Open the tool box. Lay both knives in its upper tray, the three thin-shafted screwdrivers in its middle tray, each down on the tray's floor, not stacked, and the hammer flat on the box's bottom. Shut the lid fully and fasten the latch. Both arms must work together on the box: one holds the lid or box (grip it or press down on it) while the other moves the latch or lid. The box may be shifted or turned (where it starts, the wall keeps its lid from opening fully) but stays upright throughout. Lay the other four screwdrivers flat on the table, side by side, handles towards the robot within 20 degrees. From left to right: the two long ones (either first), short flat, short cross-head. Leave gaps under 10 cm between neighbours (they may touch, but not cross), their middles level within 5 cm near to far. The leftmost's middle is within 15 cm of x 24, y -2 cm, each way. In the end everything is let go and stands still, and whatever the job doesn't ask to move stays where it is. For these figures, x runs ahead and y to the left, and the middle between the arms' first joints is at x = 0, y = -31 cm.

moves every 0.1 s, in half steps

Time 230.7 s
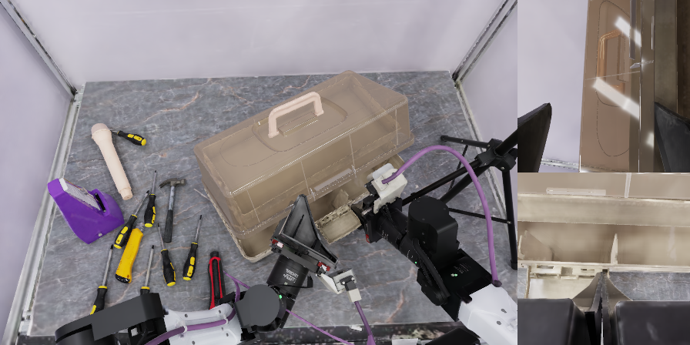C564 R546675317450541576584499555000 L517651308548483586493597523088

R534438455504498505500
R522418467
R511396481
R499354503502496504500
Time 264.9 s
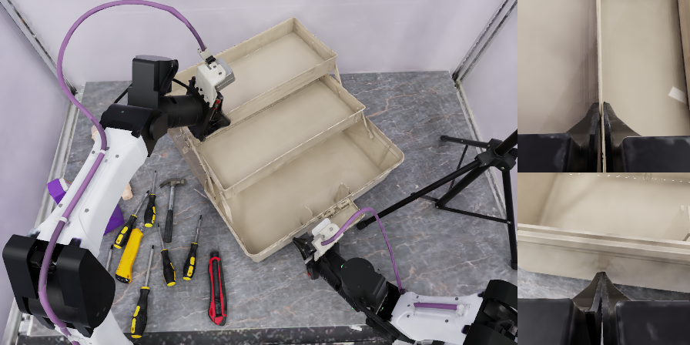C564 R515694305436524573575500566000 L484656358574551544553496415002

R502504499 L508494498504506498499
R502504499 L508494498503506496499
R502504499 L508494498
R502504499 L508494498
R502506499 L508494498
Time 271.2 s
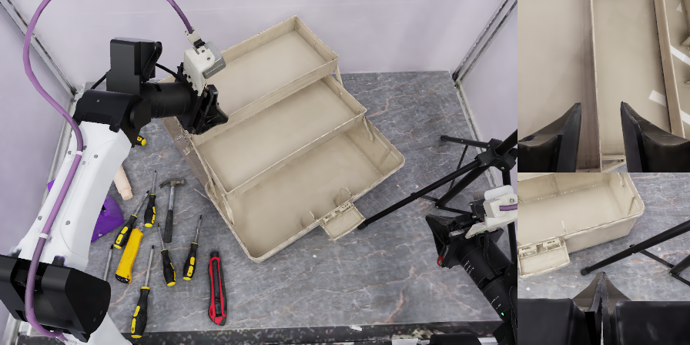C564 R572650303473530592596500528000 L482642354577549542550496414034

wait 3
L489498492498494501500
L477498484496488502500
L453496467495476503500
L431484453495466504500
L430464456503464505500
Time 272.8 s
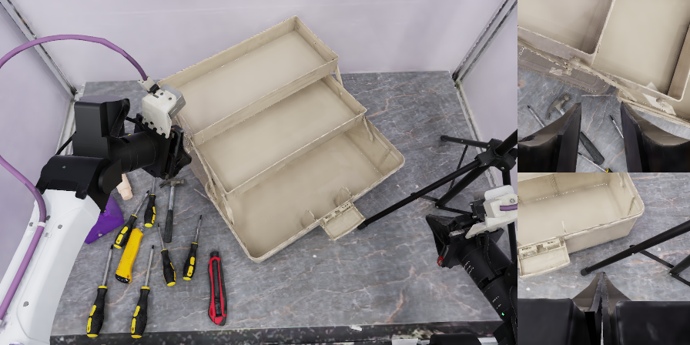C564 R572650302473530592596500528000 L461654337551561561581490442034

L451550495506454508500
L450554493506452508500
L454552496507452510500
L455546499509454509500
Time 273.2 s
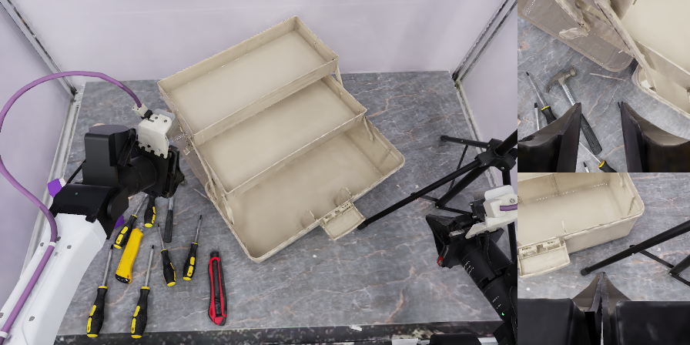C564 R572650303473530592596500528000 L455667333536566566591491459034

L457548498509454509500
L458550496509454509500
L461548497509456509500
L462540498508458507505
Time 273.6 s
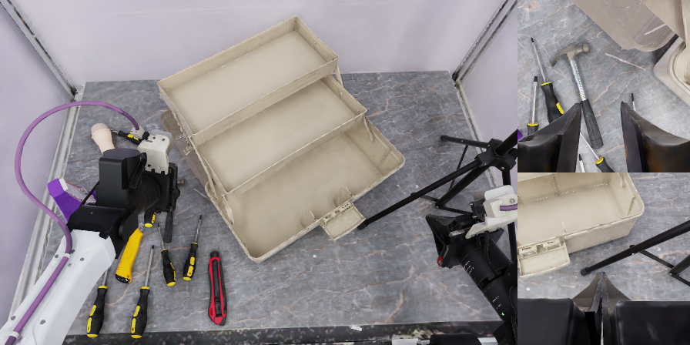C564 R572650303473530592596500528000 L450680330522570568597493476034

L466528503510462506505
L469520506512466506500
L476514505512472506500
L478510506510476506500
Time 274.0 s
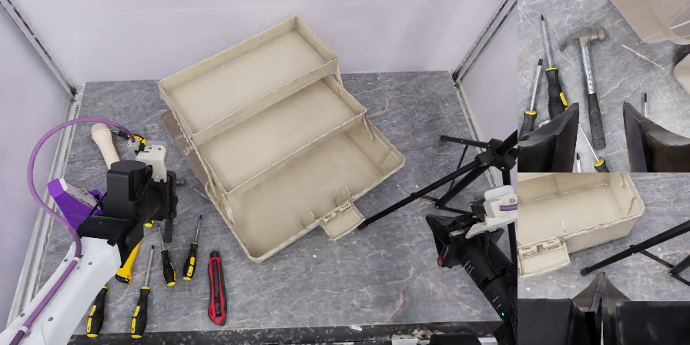C564 R572650302473530592596500528000 L446686328512570570599494488038

L483502506510480506500
L485502505510482506500
L486504502508484507500
L485508501507484505500
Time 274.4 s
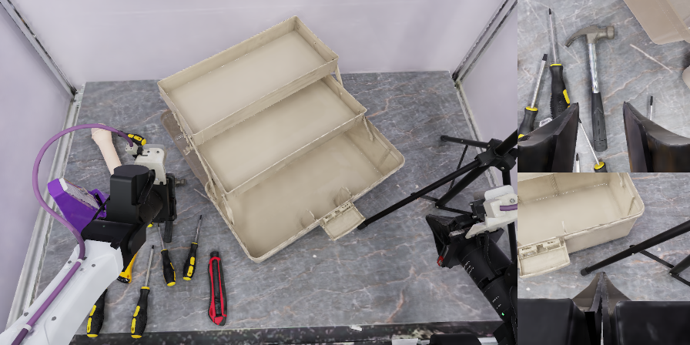C564 R572650302473530592596500528000 L445688328507570571600496494038

L486506502507484505500
L486506502507484505500
L488502503505488506500
L491498504505490506500
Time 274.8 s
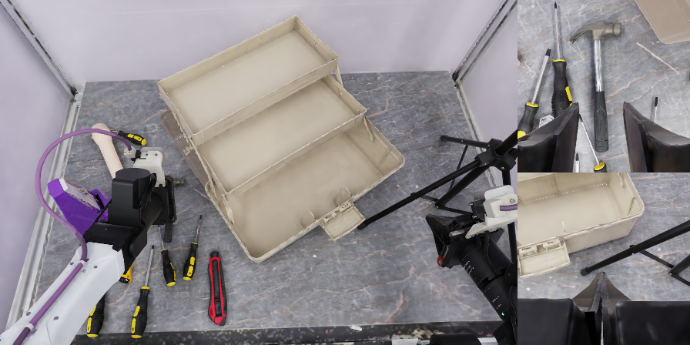C564 R572650302473530592596500528000 L444690328504570571600496498038

L492496506505492506500
L494496505505492506500
L494496505505494506500
L494496505505494506500
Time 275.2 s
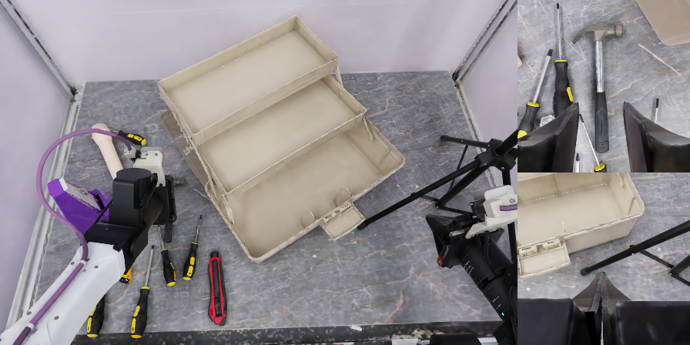C564 R572650302473530592596500528000 L444690328503569572600497499038

L495496504504494505500
L495498503504496503500
hold
hold
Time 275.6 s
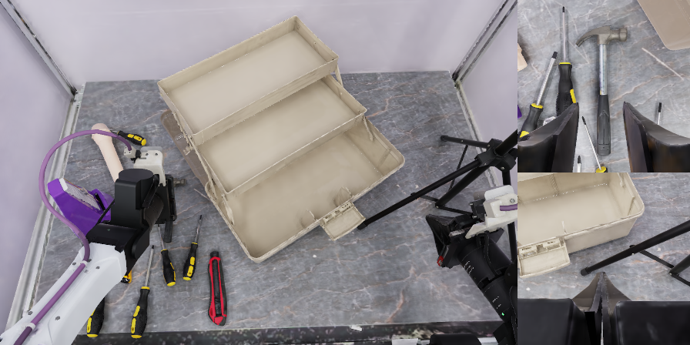C564 R572650302473530592596500528000 L443690328500568573600499501038

hold
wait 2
L501508502
L500518504
L501542511500500500493
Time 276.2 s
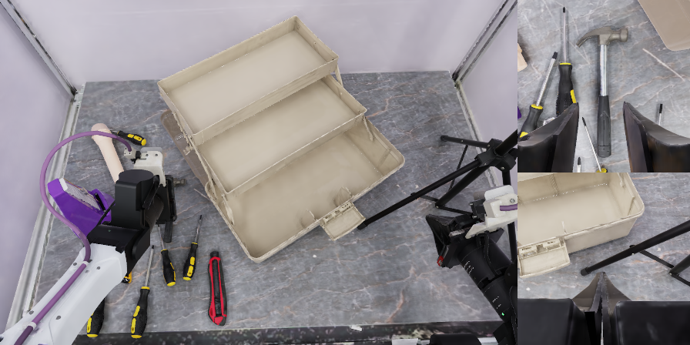C564 R572650302473530592596500528000 L443691329500568574600499501037

L501562515497500499493
L502550514498500501494
L501544520
L503528525
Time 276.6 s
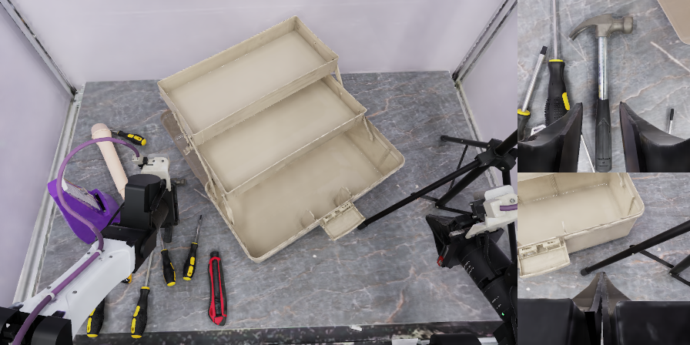C564 R572650302473530592596500528000 L443700330500570571600499501031

L500528527506500499500
L499530521
L500524518
L500518518
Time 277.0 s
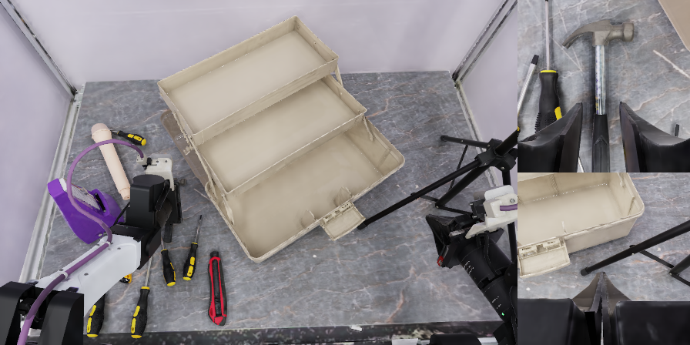C564 R572650302473530592596500528000 L444704332500569572600499501031

L499516516
L498518514
L497518512
L496518511
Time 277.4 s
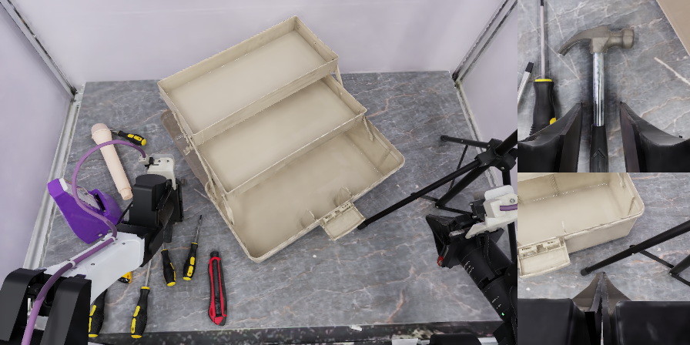C564 R572650302473530592596500528000 L444707334500569573600499501031

L497514508
L496510506
L495508504
L494508501
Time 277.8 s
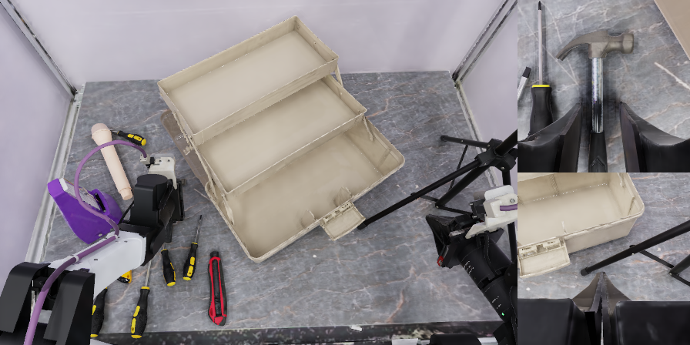C564 R572650302473530592596500528000 L444707335500568574600499501031

L496508500497502499494
L495508498497502499494
L495508498497502499495
L495508498
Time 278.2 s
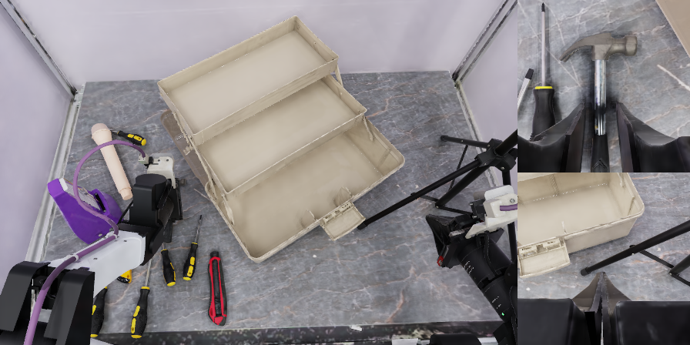C564 R572650302473530592596500528000 L444707335500567574600498502026

L498508496
L500508496
L501506493496502502494
L501506493496502502494
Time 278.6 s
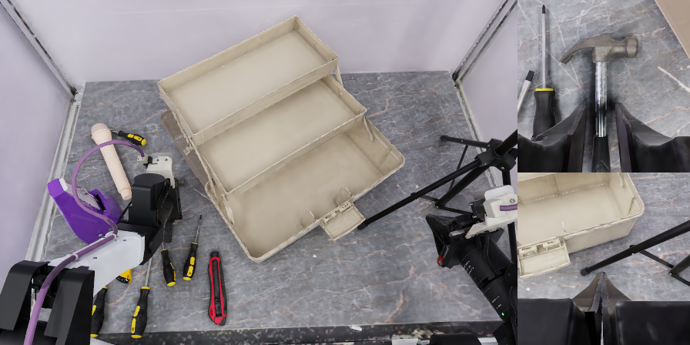C564 R572650302473530592596500528000 L444707336500567574600498502022

L499506494495502503495
L499506494
L499506494
L499506494
